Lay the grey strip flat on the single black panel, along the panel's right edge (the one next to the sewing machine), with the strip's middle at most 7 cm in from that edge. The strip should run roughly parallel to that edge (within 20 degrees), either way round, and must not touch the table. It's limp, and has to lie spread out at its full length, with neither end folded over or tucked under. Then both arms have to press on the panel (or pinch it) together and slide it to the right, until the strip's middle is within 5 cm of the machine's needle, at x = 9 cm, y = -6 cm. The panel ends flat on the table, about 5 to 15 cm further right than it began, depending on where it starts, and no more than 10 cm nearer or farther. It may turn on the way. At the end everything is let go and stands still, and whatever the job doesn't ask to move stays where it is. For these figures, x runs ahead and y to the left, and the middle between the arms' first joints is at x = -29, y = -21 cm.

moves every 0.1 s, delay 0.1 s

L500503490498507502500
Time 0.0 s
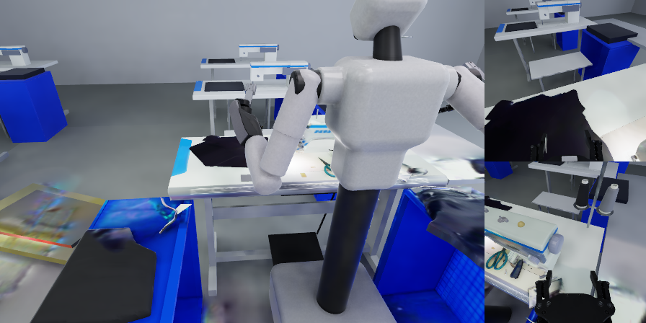C529 R700596520464557574590501543070e693589403 L511629557517560578597502477071e518617431

L499507479496515505500
L494510473495517507500
L494511473494517507500
L495511473494517506500
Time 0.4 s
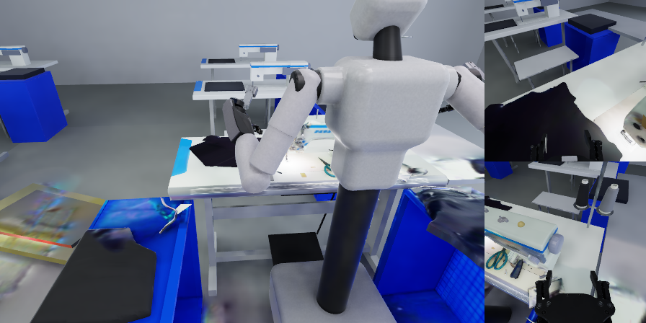C529 R700596520464557574590501543070e693589403 L512631550529564571590506458071e508611426

L495510474494517506500
L495510474494517506500
L495510474495517507500
L495510473495517507500e470466491
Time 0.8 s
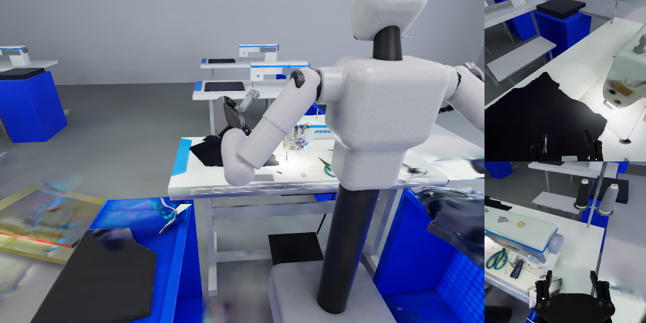C529 R700596520464557574590501543070e693589403 L511635539540572557576509436071e497602422

L496510473494517506500e468461493
L494511473494518507500
L496511473494518506500
L497511473494517506500e479466501
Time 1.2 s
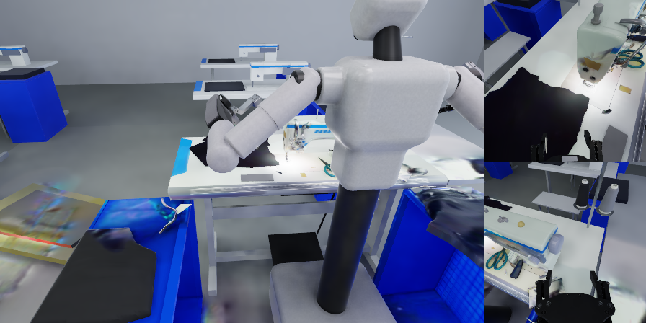C529 R700596520464557574590501543070e693589403 L511638529546579541556510418071e487589420

L497510474495517506500e478462502
L496512472494518507500
L496511472494518507500
L497509475495516506500e486470507
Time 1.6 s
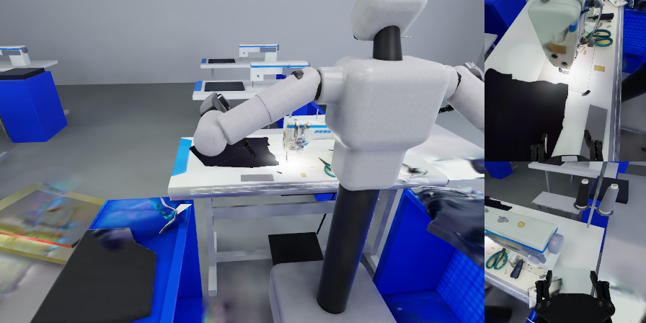C529 R700596520464557574590501543070e693589403 L510642518548585523533507406071e480577421

L498508479495513504500e487468508
L496507482496511504500
L498504490498506503500
L499503492498505502500e494482506
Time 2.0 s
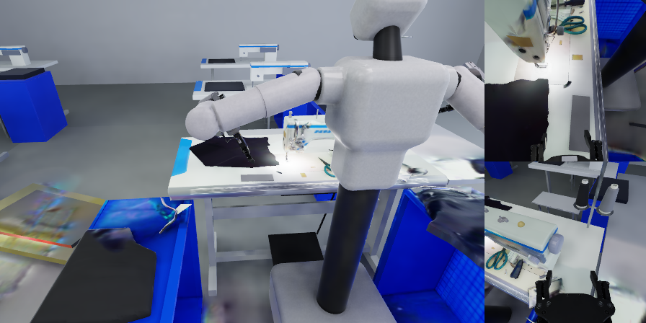C529 R700596520464557574590501543070e693589403 L509644511546588511515504401071e476568424

L499502492498506502500e493478508
L497504491498506503500
L499503492498505502500
L499502493499505501500
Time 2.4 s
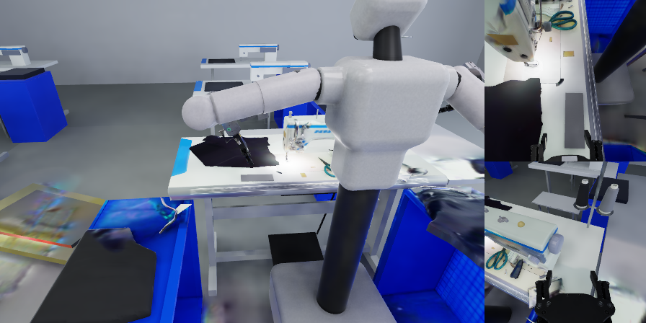C529 R700596520464557574590501543070e693589403 L509645507544590505508502400071e474563426

L499502493499505502500e497487506
L499503493498504502500e496485506
L500502495498503501500
L501501498
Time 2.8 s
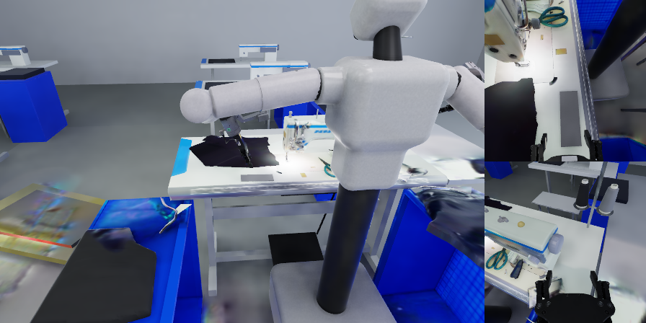C529 R700596520464557574590501543070e693589403 L509646505542591501502500400071e473559427

hold
hold
hold
L511505498
L522511497
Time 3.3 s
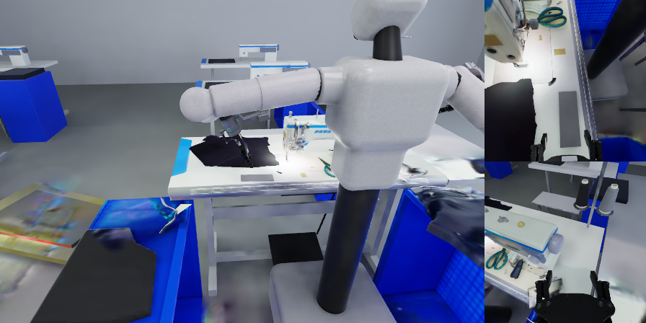C529 R700596520464557574590501543070e693589403 L509646505542591501502500400071e473559428

L530514494
L532515493
L530515493
L525514494
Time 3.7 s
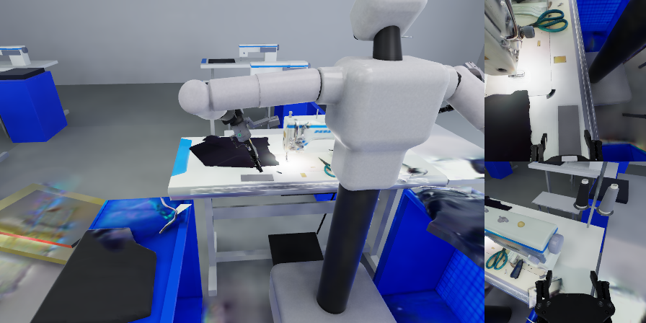C529 R700596520464557574590501543070e693589403 L520652504543590502503501400071e472555433

L519512494
L513509494
L508509496
L505510498
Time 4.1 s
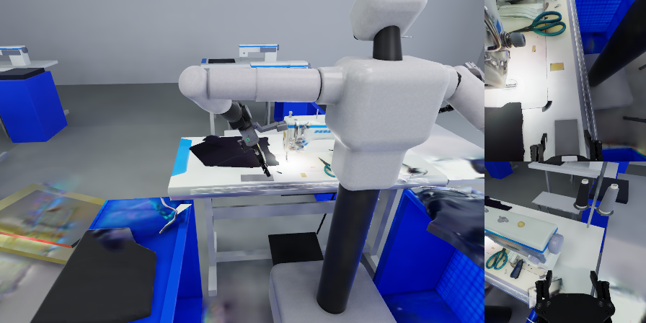C529 R700596520464557574590501543070e693589403 L527656503543590501502500400071e471549442

L502510497
L502509497e501497509
L502507498
L502506499
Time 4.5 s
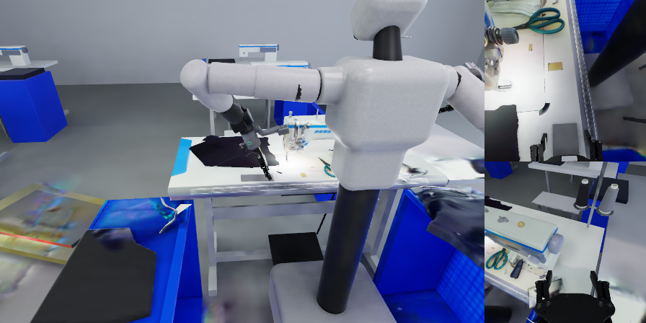C529 R700596520464557574590501543070e693589403 L529659502542591500502500400071e471546447

L502506500
L502506500
L501503500
hold
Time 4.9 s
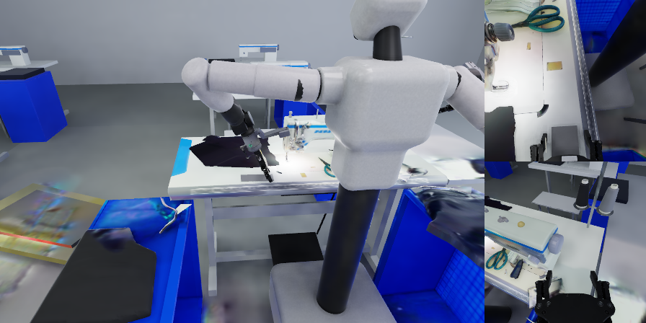C529 R700596520464557574590501543070e693589403 L530662502542591500502500400071e472546450

hold
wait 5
L500501501
L500502500
L500503500
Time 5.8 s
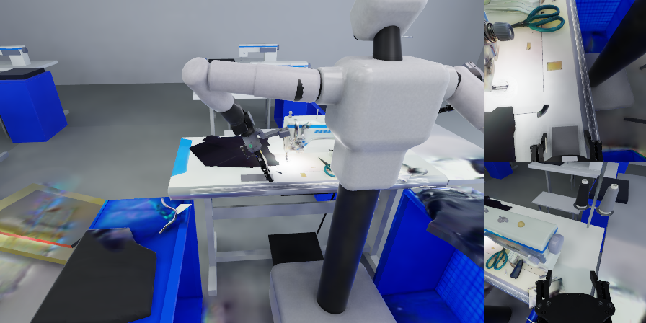C529 R700596520464557574590501543070e693589403 L530662502542591500501500400071e472546451

L500503500
L500503500
L500502500
L500503500
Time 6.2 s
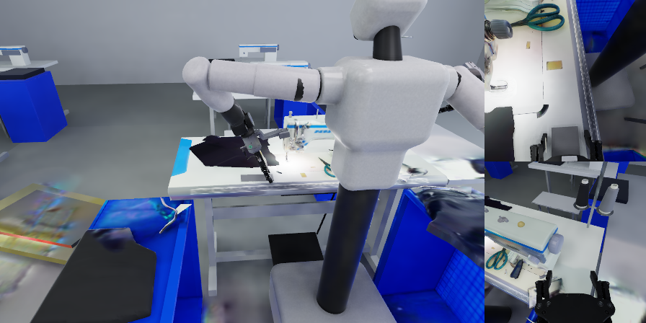C529 R700596520464557574590501543070e693589403 L530663502543590500501500400071e472546452

L500500500
L500500500
hold
hold
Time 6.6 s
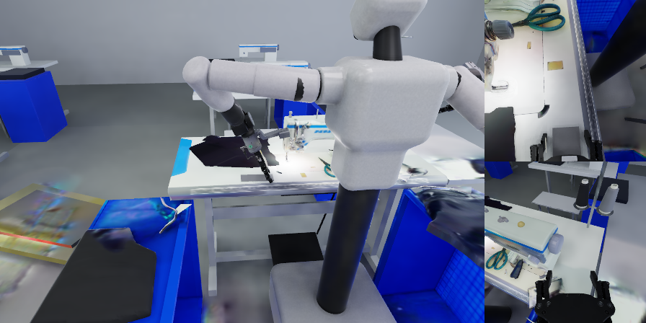C529 R700596520464557574590501543070e693589403 L530663503543591500501500400071e472545453

L500500500500500500468
L500500500500500500468
L500501498500500500478
L500501498500500500488
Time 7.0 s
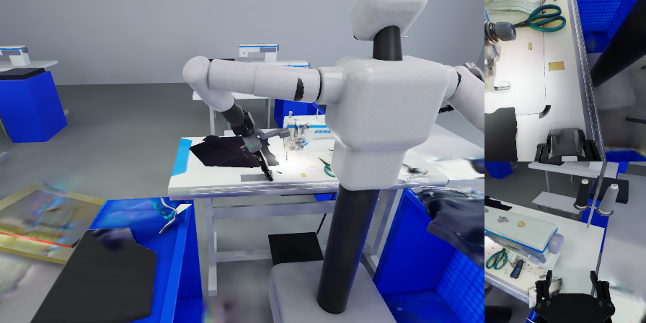C529 R700596520464557574590501543070e693589403 L530663503543590501501500400051e472545453

L500501498500500500488
L500501498500500500488
L500501498
L500501498
L500501498
L500501498
L500501498
L500501498
L500501498
L500501498
L500494503499494500490
L500486508499489500490
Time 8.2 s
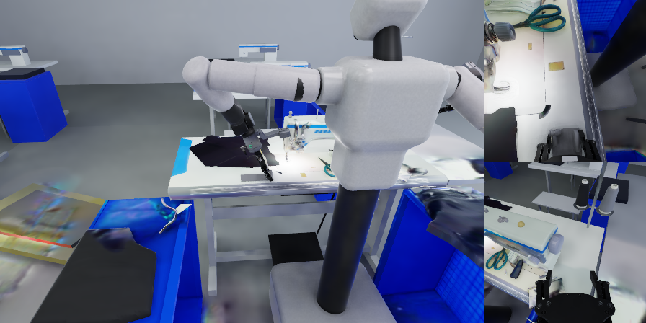C529 R700596520464557574590501543070e693589403 L530662503542591501503500400051e472546451

L502479513501487499490
L503477516501486499490
L504474518501484499490
L504473520502483499490
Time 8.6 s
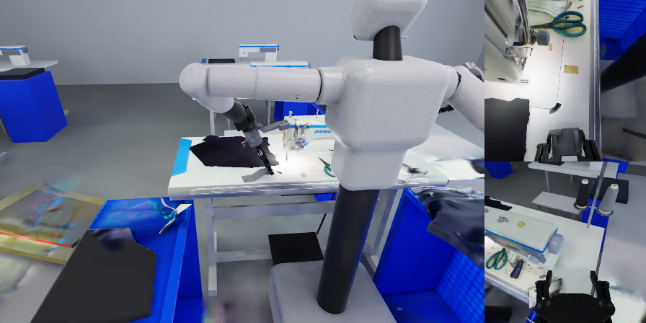C529 R700596520464557574590501543070e693589403 L530656507541591508522498403051e471549443

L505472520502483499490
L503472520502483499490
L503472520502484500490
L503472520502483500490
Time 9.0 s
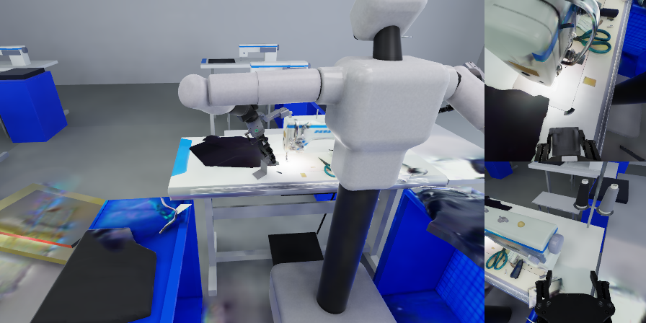C529 R700596520464557574590501543070e693589403 L530646514538591518546498411046e471553435

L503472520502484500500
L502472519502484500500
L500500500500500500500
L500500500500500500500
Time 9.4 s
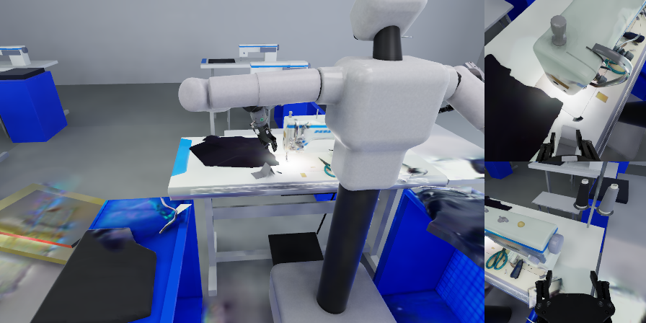C529 R700596520464557574590501543070e693589403 L531637520533591526563499422039e471554434

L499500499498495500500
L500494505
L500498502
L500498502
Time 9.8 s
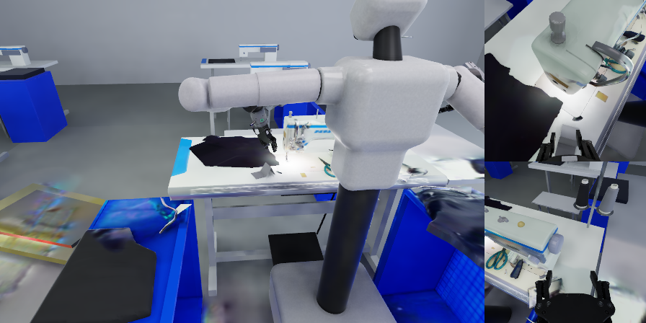C529 R700596520464557574590501543070e693589403 L531638519532591525564499423039e472555433

L501498501
L493503495501505499508
L484508489501509499508
L479512485500509499517
L480512485500509500513
L483510488500507500508
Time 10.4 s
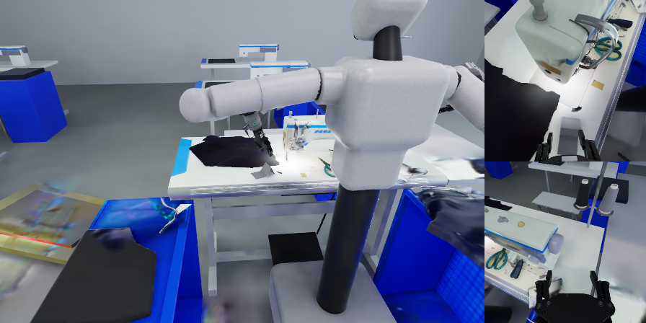C529 R700596520464557574590501543070e693589403 L525640515536591522553500415052e473559427

L487508490500505500514
L489507492500504500513
L491506493500504499509
L491505494500503499500
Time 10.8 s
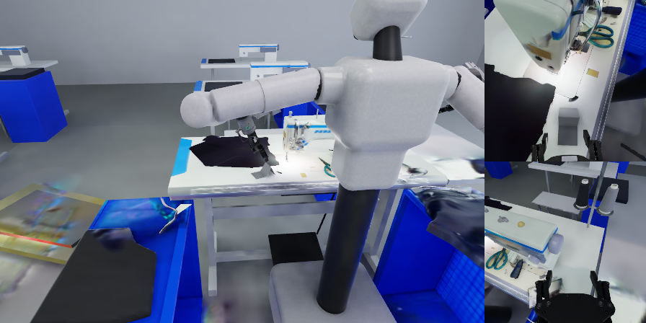C529 R700596520464557574590501543070e693589403 L521643511538591519545500411068e474561422

L492504495500502500500
L494503496500502500500
L495503496500503500500
L494504496
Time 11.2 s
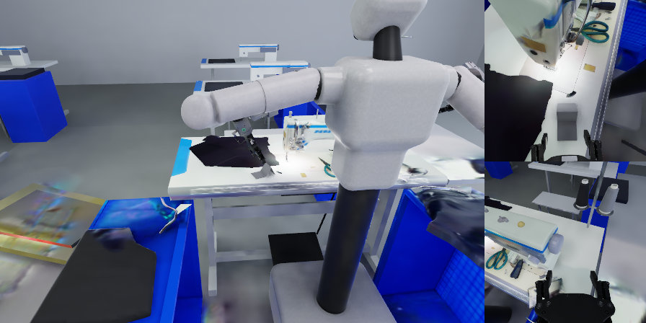C529 R700596520464557574590501543070e693589403 L518645509539590518541500409069e475561421

L494503496500502500500
L497502497
L498501499
hold
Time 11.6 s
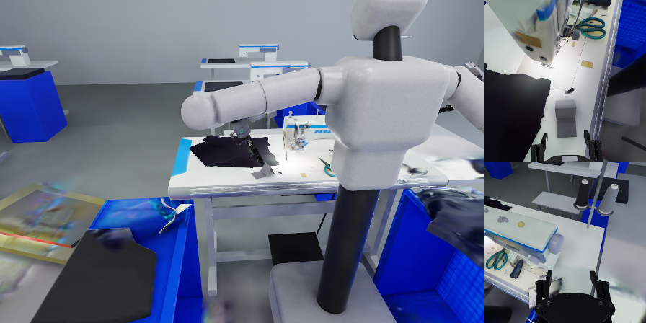C529 R700596520464557574590501543070e693589403 L517645508539591517539500408069e475561420

hold
L503510501
L506520502
L507524501
L505521500
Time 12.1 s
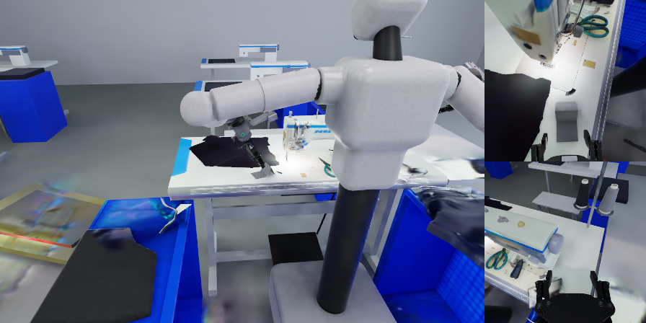C529 R700596520464557574590501543070e693589403 L518650509539590518540501408069e474560423

L503517500
L502513500
L501511500
L500509500
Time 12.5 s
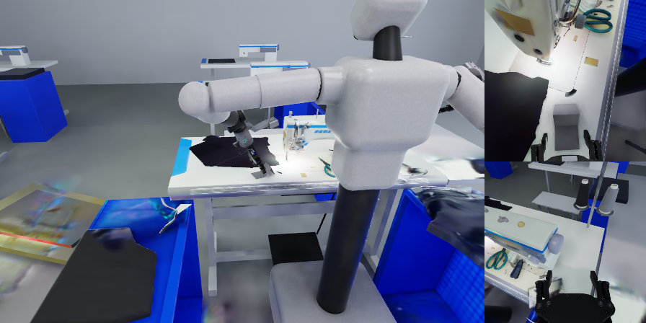C529 R700596520464557574590501543070e693589403 L520656509539590517540500408069e472556430

L499508500
L499508500
L499508499
L500508498
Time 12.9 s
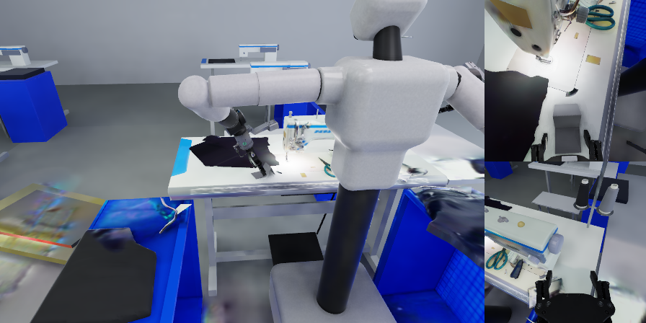C529 R700596520464557574590501543070e693589403 L520659510539590517539501408069e471554434

L500507499
L499504499
L499502498
hold
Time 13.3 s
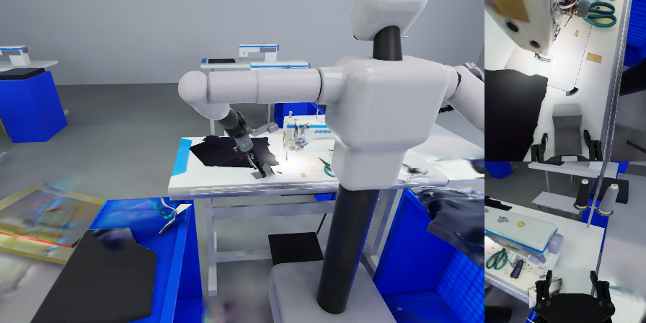C529 R700596520464557574590501543070e693589403 L520661510539590517539501408069e471552437

hold
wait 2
L500501499
L500502499
L500503500
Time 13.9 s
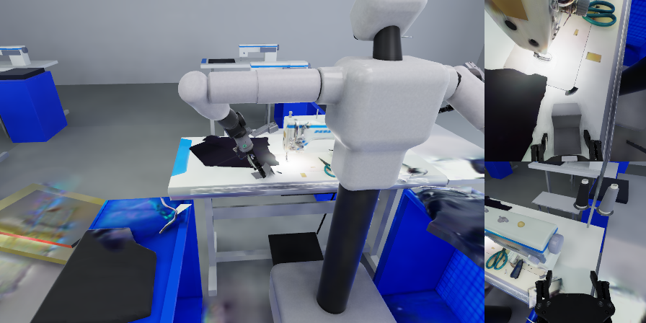C529 R700596520464557574590501543070e693589403 L520662509539590517539500408069e471552437

L499503500
L499503500
L499503500
L499502500
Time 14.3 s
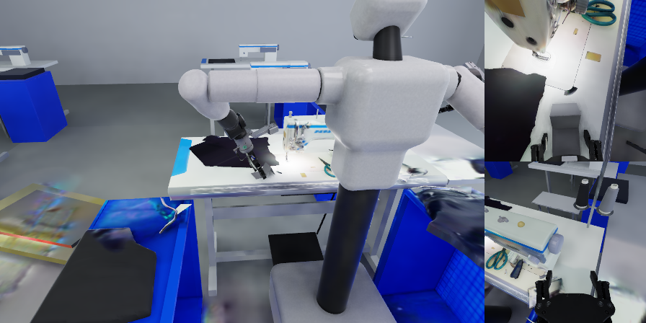C529 R700596520464557574590501543070e693589403 L520663509539590517539500408069e471551438

L499502500
L499503500
L500500500
L500500500
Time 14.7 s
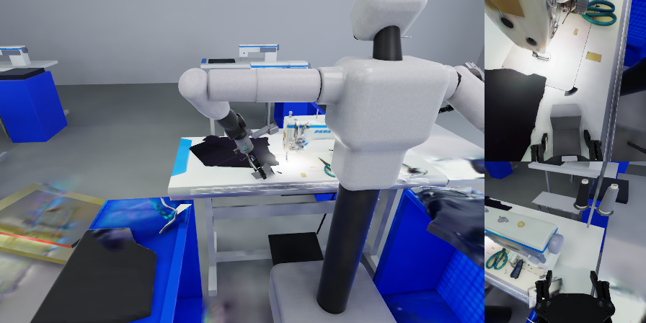C529 R700596520464557574590501543070e693589403 L520663509539590517539501408069e471551439

hold
hold
L499500501501500500469
L499500501501500500469
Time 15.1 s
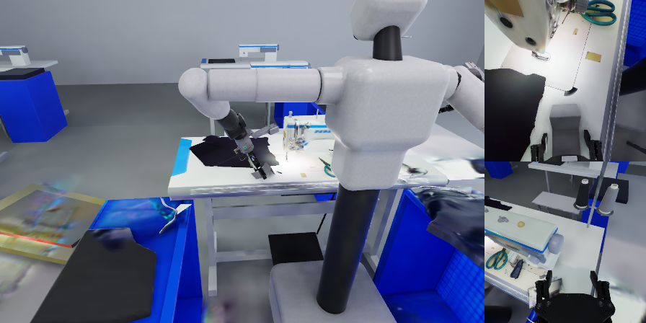C529 R700596520464557574590501543070e693589403 L520663509539590517539500408065e471551439

L500501499500500500478
L499501499499500500489
L499501499500500500489
L499501499500500500489
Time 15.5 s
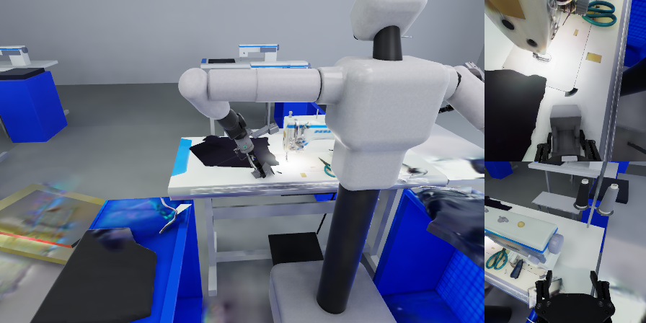C529 R700596520464557574590501543070e693589403 L520663509540590517539501408050e471551439

hold
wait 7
L501494504500494500490
L503486508499489500490
L507478514501487499490
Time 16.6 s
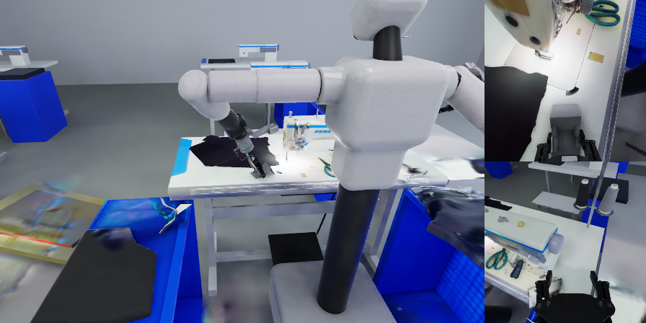C529 R700596520464557574590501543070e693589403 L520662509538591518544499410050e471552437

L509474519503486499490
L509473519502484499490
L509471519502484500490
L509470520503484500490
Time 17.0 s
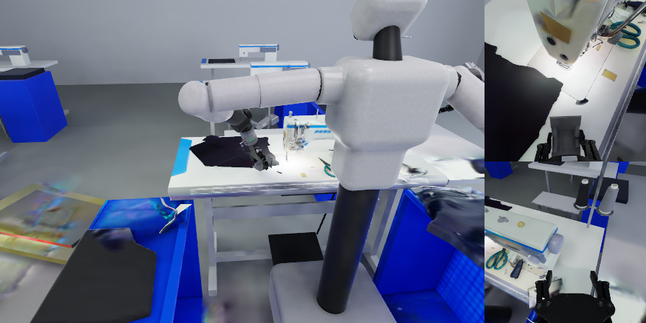C529 R700596520464557574590501543070e693589403 L522654514533591525563499423050e472556430

L510470520503484500490
L509470520502484500490
L509470519502485500490
L508470519502485500490
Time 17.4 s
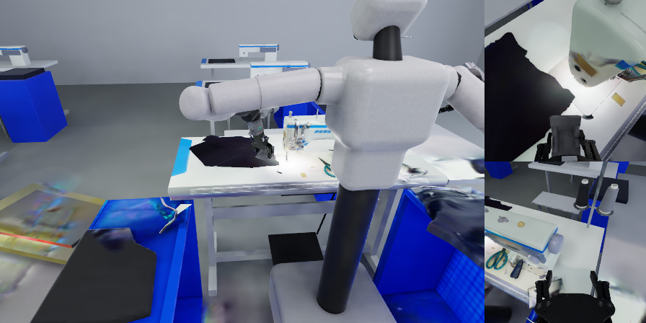C529 R700596520464557574590501543070e693589403 L525644520525591533581499441050e472558430

L508471519502485500490
L504481513502492501490
L501491507502499502490
L501497502
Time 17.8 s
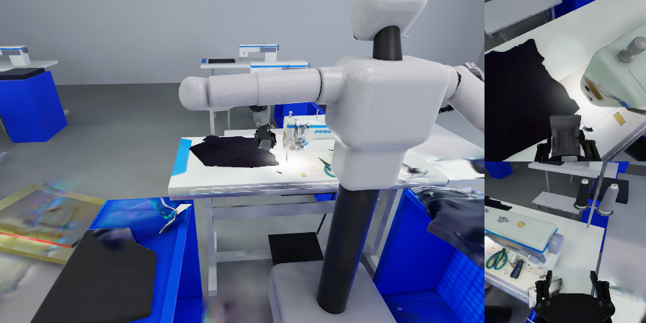C529 R700596520464557574590501543070e693589403 L527636525519591537589499455050e471554436

L501497503
L501497503
L501497503
L501497502
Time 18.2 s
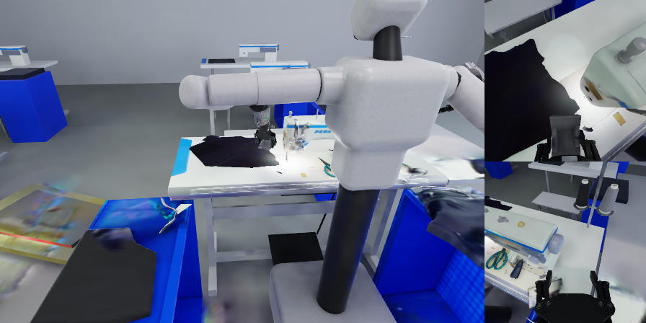C529 R700596520464557574590501543070e693589403 L527636525519591537589500455050e471553436

L501498502
hold
Le500504498
Le500505497
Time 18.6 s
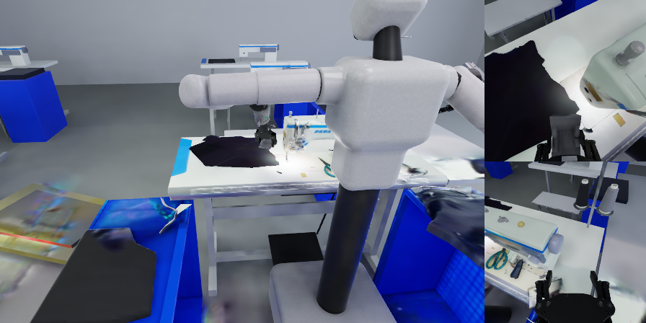C529 R700596520464557574590501543070e693589403 L527635525519591538589500455050e471553437

hold
hold
hold
hold
